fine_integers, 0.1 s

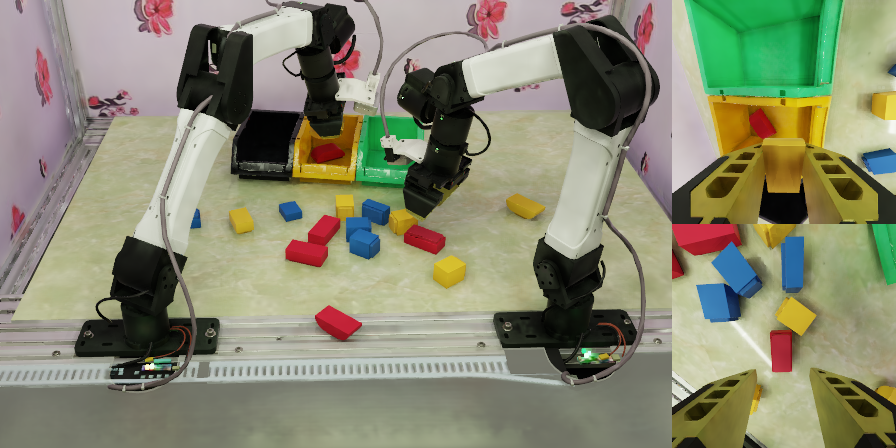R 226 -129 77, 11 14 -98, 80 -60 1, 52. L 452 25 114, 27 -20 -94, -94 15 -30, 30. Camera -835 50 748, 83 -2 -55, -2 -100 0
22647,-12891,7682,-27326,-13756,-2524,5243,45186,2482,11392,-19326,23152,-5104,2984

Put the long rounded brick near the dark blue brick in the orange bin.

22634,-12874,7682,-27320,-13766,-2523,5322,45656,2298,10589,-19754,23016,-5270,1962
